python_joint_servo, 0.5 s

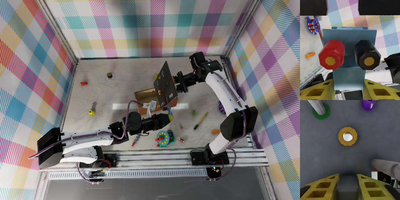R joints 16 94 93 -70 -66 92, 276 -68 302, -12 91 -39, -92 -25 -29, 18. L joints -69 67 36 26 5 -72, 132 -73 266, 28 -96 -9, -26 -16 95, 28. Camera -162 21 959, 49 -1 -87, -2 -100 -1
right.servo_j([0.281, 1.634, 1.616, -1.222, -1.150, 1.608])
right.gripper.move(0.018)
left.servo_j([-1.203, 1.169, 0.630, 0.456, 0.085, -1.257])
left.gripper.move(0.028)

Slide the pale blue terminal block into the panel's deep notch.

right.gripper.move(0.000)
left.servo_j([-1.175, 1.201, 0.648, 0.458, 0.106, -1.280])
left.gripper.move(0.000)
